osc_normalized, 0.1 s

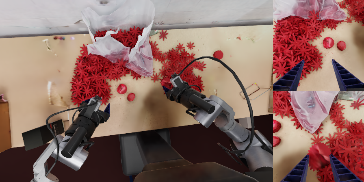R 370 -86 103, 53 34 -78, 53 -85 -2, 49. L 313 260 160, 57 -38 -73, -56 -83 0, 70. Camera 318 168 892, 4 -11 -99, -10 -99 10

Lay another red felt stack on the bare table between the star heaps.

[-0.016, 0.156, -0.049, 0.004, -0.005, 0.088, 0.85, 0.000, 0.000, 0.000, 0.000, 0.000, 0.000, -0.36]
